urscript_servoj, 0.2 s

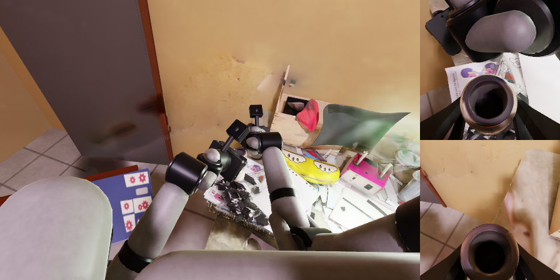R joints 1 -13 -4 -92 -14 41 -1, 668 -98 70, 81 5 -59, 6 -100 0, 39. L joints 14 22 -30 -147 -13 65 -27, 455 -26 161, 55 -60 -58, -74 -68 0, 44. Torso joints 702. Base. Camera 64 58 618, 72 0 -70, 1 -100 1
servoj([0.0121, -0.2335, -0.0663, -1.5979, -0.2361, 0.7231, -0.0191]) # right
rq_move(144) # right
servoj([0.2443, 0.3877, -0.5222, -2.5590, -0.2244, 1.1283, -0.4702]) # left
rq_move(131) # left
set_torso([0.702])
set_base([0.000, 0.000, 0.0000])

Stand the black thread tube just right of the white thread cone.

servoj([0.0121, -0.2335, -0.0649, -1.5979, -0.2362, 0.7219, -0.0191]) # right
rq_move(255) # right
rq_move(255) # left
set_base([0.000, 0.000, 0.0004])
